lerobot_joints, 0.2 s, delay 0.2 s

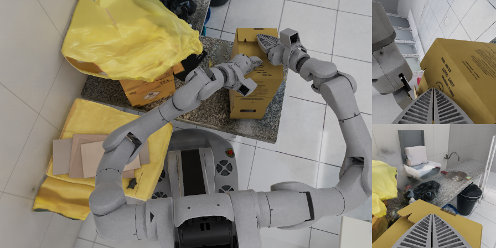R joints -80 -66 10 -114 70 -50 6, 651 -299 431, 81 36 -46, 41 -91 -1, 0. L joints 39 11 57 -109 49 15 -60, 547 -280 427, 48 -71 -51, -28 42 -86, 0. Camera -46 30 1442, 34 -1 -94, -9 -100 -2
{"right_j1.pos": -79.7, "right_j2.pos": -66.1, "right_j3.pos": 10.0, "right_j4.pos": -114.0, "right_j5.pos": 69.9, "right_j6.pos": -50.2, "right_j7.pos": 6.5, "right_grip.pos": 0, "left_j1.pos": 39.4, "left_j2.pos": 11.4, "left_j3.pos": 56.8, "left_j4.pos": -108.7, "left_j5.pos": 48.8, "left_j6.pos": 14.7, "left_j7.pos": -60.2, "left_grip.pos": 0}

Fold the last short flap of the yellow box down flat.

{"right_j1.pos": -80.4, "right_j2.pos": -65.9, "right_j3.pos": 9.8, "right_j4.pos": -114.1, "right_j5.pos": 69.2, "right_j6.pos": -49.5, "right_j7.pos": 6.6, "right_grip.pos": 0, "left_j1.pos": 37.7, "left_j2.pos": 12.2, "left_j3.pos": 58.0, "left_j4.pos": -107.7, "left_j5.pos": 46.6, "left_j6.pos": 14.8, "left_j7.pos": -59.0, "left_grip.pos": 0}
